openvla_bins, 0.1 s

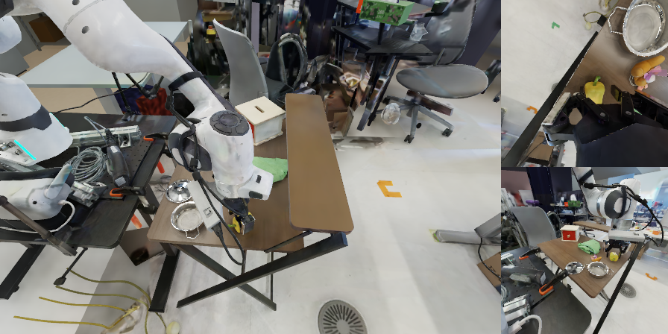R -37 156 659, 0 69 72, -50 -62 60, 67. Camera 613, 0 -69 -72

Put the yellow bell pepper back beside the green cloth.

128 124 124 128 128 128 192
